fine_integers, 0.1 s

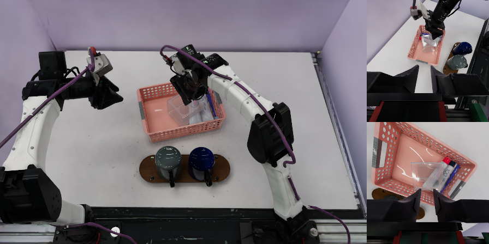R 423 -13 133, 38 28 -88, 62 -79 2, 37. L 351 203 265, 43 -80 -41, -88 -47 0, 33. Camera -167 0 952, 52 1 -86, 0 -100 -1
42316,-1289,13341,-27582,-9591,-6899,3672,35113,20329,26465,19380,-11608,12507,3333

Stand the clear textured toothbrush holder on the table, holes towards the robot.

43247,-853,13426,-27304,-9441,-7268,3722,35112,20329,26464,19392,-11604,12494,3368
